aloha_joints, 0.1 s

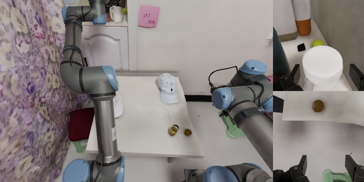R joints -81 -66 -121 -83 90 -93, 332 -387 245, 1 0 -100, 98 20 1, 65. L joints -80 -137 -23 -52 68 13, 968 227 538, 83 -24 -50, -28 -96 0, 81. Camera -95 45 896, 64 3 -77, 5 -100 0
[-1.404, -2.399, -0.400, -0.911, 1.190, 0.223, 0.93, -1.410, -1.147, -2.116, -1.450, 1.572, -1.631, 0.75]

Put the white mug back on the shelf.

[-1.374, -2.242, -0.602, -0.870, 1.166, 0.240, 0.93, -1.410, -1.147, -2.116, -1.450, 1.572, -1.631, 0.75]
